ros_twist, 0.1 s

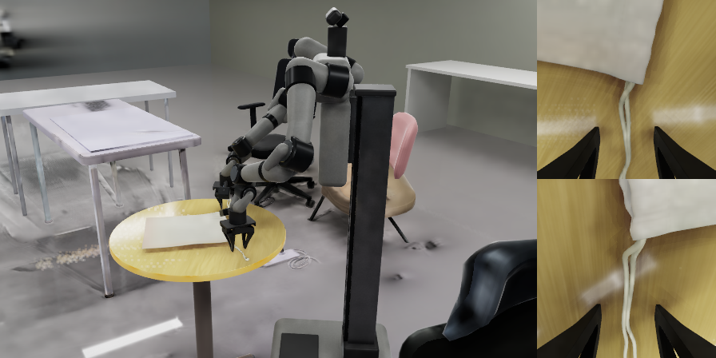R 417 -153 14, 1 -1 -100, 100 4 1, 42. L 327 176 12, 0 0 -100, -84 -54 0, 42. Base. Camera 91 1714 815, 8 -94 -34, -100 -9 0

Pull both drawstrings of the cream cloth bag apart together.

right_twist: {linear: {x: -0.001, y: 0.003, z: -0.011}, angular: {x: 0.00, y: 0.00, z: 0.00}}
right_gripper: {position: 0.042}
left_twist: {linear: {x: 0.008, y: 0.004, z: -0.005}, angular: {x: 0.00, y: -0.03, z: -0.01}}
left_gripper: {position: 0.042}
cmd_vel: {linear: {x: 0.000, y: 0.000}, angular: {z: 0.00}}
